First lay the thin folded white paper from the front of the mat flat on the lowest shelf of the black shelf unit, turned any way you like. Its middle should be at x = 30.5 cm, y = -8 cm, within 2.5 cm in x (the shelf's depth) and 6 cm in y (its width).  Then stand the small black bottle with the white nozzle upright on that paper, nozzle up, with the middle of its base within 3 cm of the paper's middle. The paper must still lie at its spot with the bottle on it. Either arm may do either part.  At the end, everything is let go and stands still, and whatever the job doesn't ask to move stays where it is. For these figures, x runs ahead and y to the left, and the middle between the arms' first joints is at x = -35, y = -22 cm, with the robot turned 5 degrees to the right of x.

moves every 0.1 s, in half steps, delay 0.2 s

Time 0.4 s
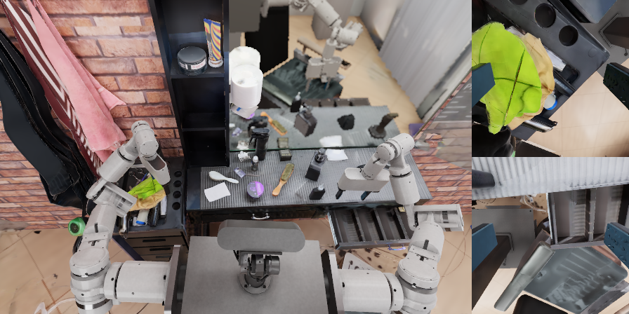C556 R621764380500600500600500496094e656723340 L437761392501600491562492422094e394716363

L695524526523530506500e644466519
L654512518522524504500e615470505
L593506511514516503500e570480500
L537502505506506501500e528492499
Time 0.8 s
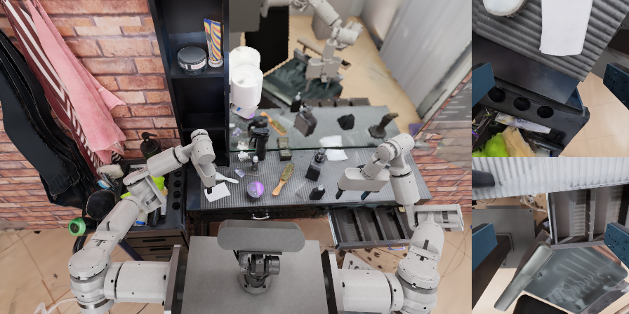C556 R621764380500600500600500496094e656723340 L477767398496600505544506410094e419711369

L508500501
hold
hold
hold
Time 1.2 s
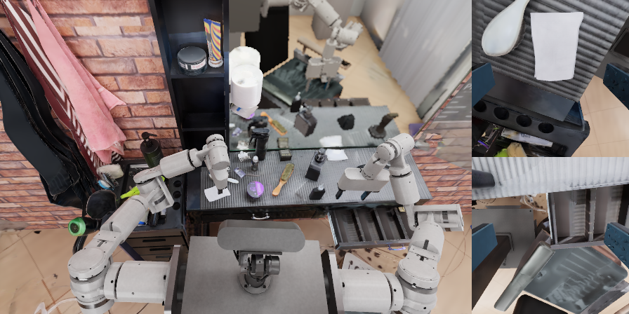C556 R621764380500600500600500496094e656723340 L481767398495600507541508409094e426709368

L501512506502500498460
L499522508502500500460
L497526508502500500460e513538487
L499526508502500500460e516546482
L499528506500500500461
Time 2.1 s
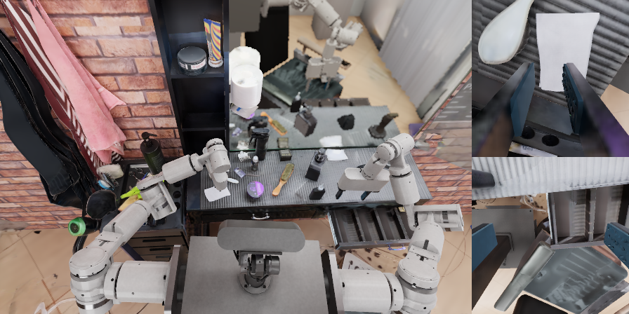C556 R621764380500600500600500496094e656723340 L481775402496599510541511410022e428717365

L499528506
L499526508
L499526508
L499526508502500500500e507524487
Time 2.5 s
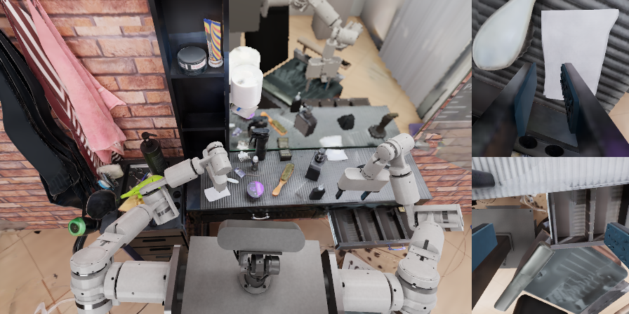C556 R621764380500600500600500496094e656723340 L480781404495599511541512410020e429722363

L497526508e509528485
L499526506502500500500
L499524506
L498518504
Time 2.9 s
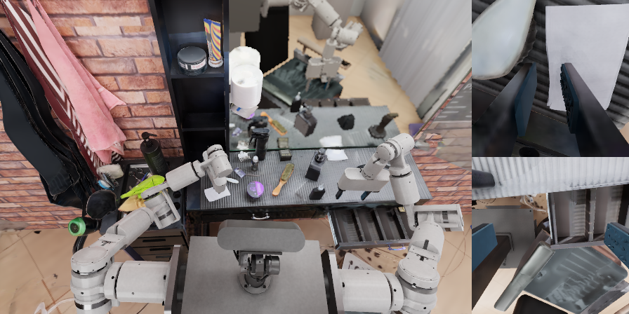C556 R621764380500600500600500496094e656723340 L479786406494599512541513410020e429726361

L498512504
L500506502500500500480
L500502500500500500480e507508493
L500502500500500500490e507508493
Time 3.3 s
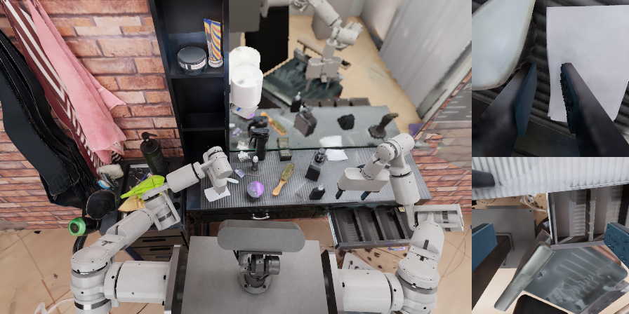C556 R621764380500600500600500496094e656723340 L479789406495599512541513410010e430727361

L500502500500500500492
L500500500500500500492
L500500500500500500492
L500490500504508502492
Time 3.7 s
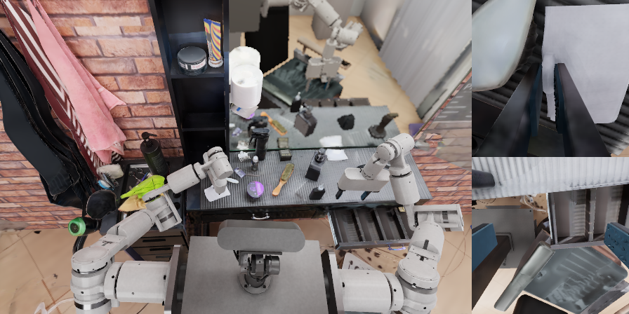C556 R621764380500600500600500496094e656723340 L479789406494599513541514410009e430728360

L498480500508518503492
L498476500508520503492
L496476498508518503492
L496474498508518503492e495512494
L496474500508520503492e499514492
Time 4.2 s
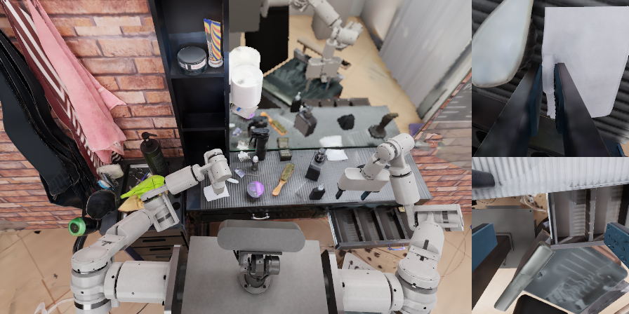C556 R621764380500600500600500496094e656723340 L479784406495598519528520406009e428728360

L498476500510514501492
L498476500510510501492
L496476500510508501492
L498474502512508501492
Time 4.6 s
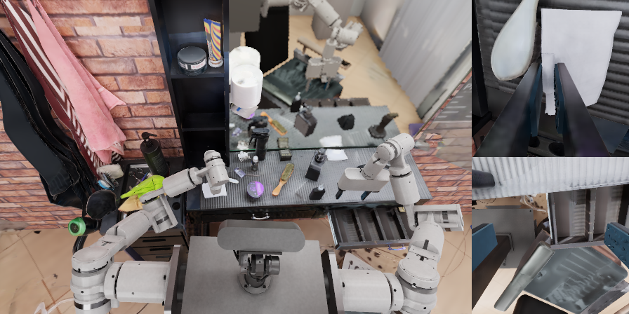C556 R621764380500600500600500496094e656723340 L479779406496596526517527405009e427730360

L498476502512508503492e507518487
L498474500512508503492e511520485
L500474498510508501492
L496474502510508501492
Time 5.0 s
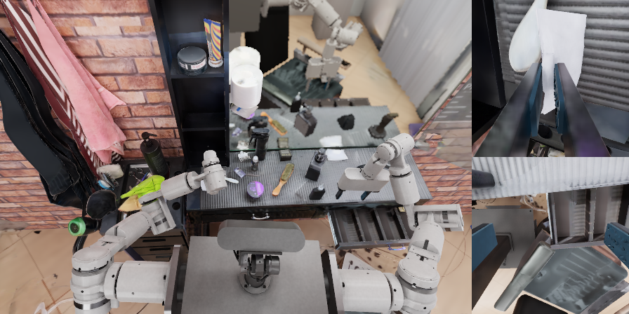C556 R621764380500600500600500496094e656723340 L478774406496594535511535407009e426732359

L496474502512506501492
L498474500512506501492e507516487
L498486500506504501492e511516487
hold
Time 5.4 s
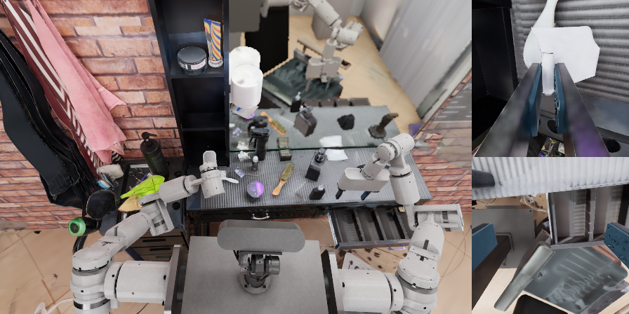C556 R621764380500600500600500496094e656723340 L477768407497590543505543410009e426733358

hold
hold
hold
hold
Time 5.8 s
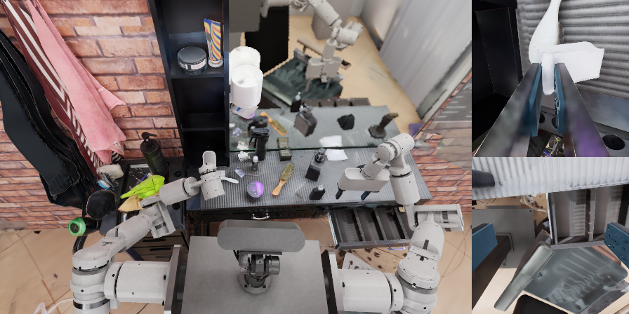C556 R621764380500600500600500496094e656723340 L477768406497590544505544410009e427734357

hold
hold
hold
hold
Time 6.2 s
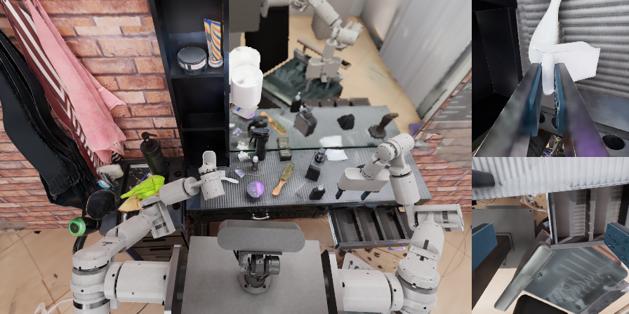C556 R621764380500600500600500496094e656723340 L477768406497590544505544410009e427734357

hold
hold
hold
hold
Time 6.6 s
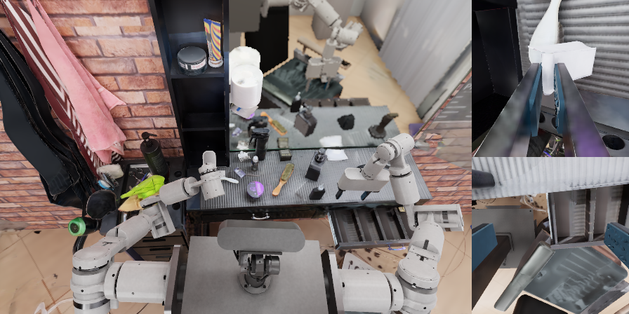C556 R621764380500600500600500496094e656723340 L477768406497590544505544410009e427734357

hold
hold
hold
hold
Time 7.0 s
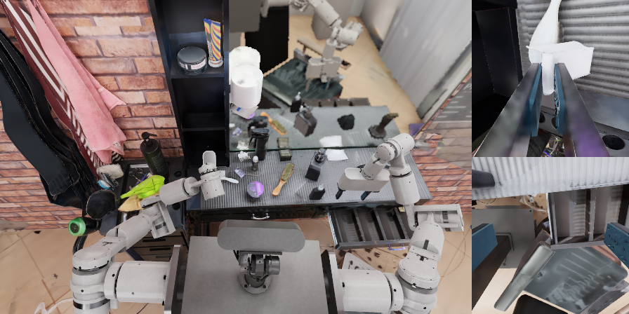C556 R621764380500600500600500496094e656723340 L477768406497590544505544410009e427734357

hold
hold
hold
hold
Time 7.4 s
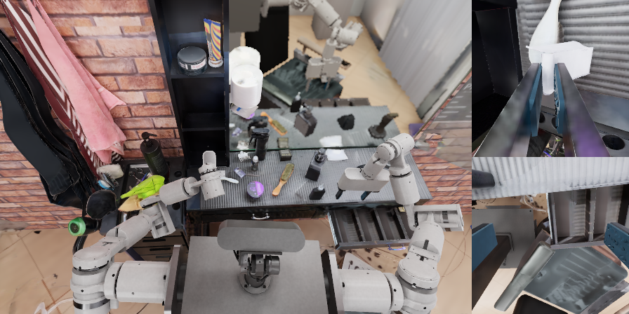C556 R621764380500600500600500496094e656723340 L477768406497590544505544410009e427734357

hold
hold
hold
hold
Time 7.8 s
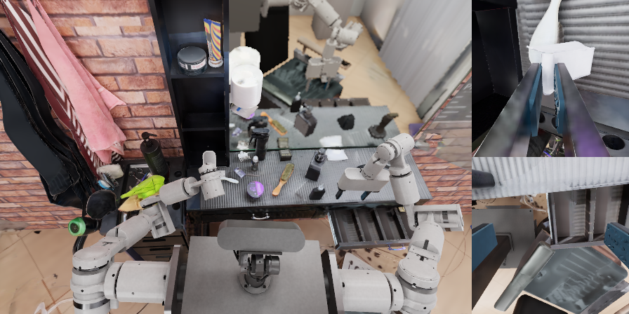C556 R621764380500600500600500496094e656723340 L477768406497590544505544410009e427734357

hold
hold
hold
hold
hold
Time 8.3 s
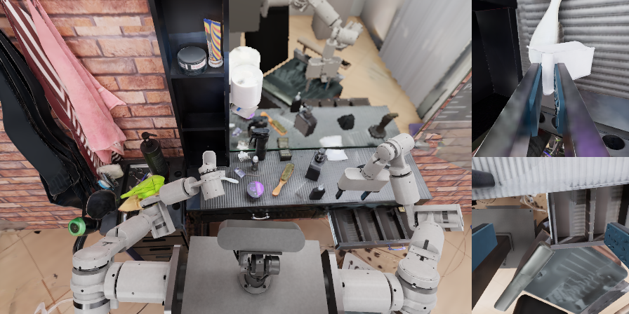C556 R621764380500600500600500496094e656723340 L477768406497590544505544410009e426734357

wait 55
L498490504501500494492
L497480508501500488492
L493478511501498486492
L495476511501498486492
L495476511501498486492e493508495
L493478513501498486492e491510493
